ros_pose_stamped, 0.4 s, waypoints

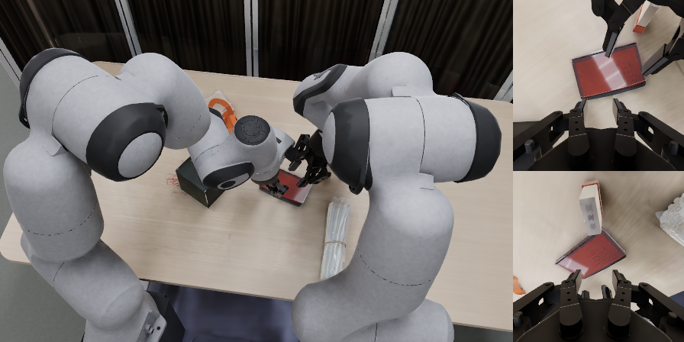R 423 -87 73, -27 43 -86, -85 -53 -1, 45. L 381 -15 59, 20 -8 -98, -52 -85 -4, 38. Camera -225 -111 1106, 52 11 -85, 19 -98 -1
right_pose: {position: {x: 0.4230, y: -0.0871, z: 0.0727}, orientation: {x: -0.845, y: 0.465, z: 0.230, w: 0.130}}
right_gripper: {position: 0.0453}
left_pose: {position: {x: 0.3808, y: -0.0150, z: 0.0588}, orientation: {x: 0.957, y: -0.269, z: 0.107, w: 0.010}}
left_gripper: {position: 0.0379}

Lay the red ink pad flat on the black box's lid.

right_pose: {position: {x: 0.4433, y: -0.1149, z: 0.1011}, orientation: {x: -0.865, y: 0.437, z: 0.219, w: 0.112}}
right_gripper: {position: 0.0448}
left_pose: {position: {x: 0.4014, y: -0.0135, z: 0.0512}, orientation: {x: 0.865, y: -0.497, z: 0.069, w: 0.008}}
left_gripper: {position: 0.0850}
